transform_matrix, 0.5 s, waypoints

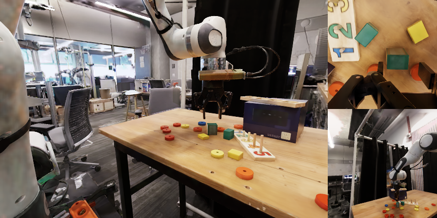R 594 41 71, 0 -2 -100, -68 74 -1, 52. Camera 65 -305 231, 63 75 -20, 76 -65 -3
matrix: -0.738 -0.675 0.002 0.594 -0.675 0.737 -0.015 0.041 0.009 -0.013 -1.000 0.071; gripper: 0.052

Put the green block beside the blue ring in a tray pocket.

matrix: -0.738 -0.675 -0.006 0.597 -0.675 0.738 -0.010 0.042 0.011 -0.003 -1.000 0.046
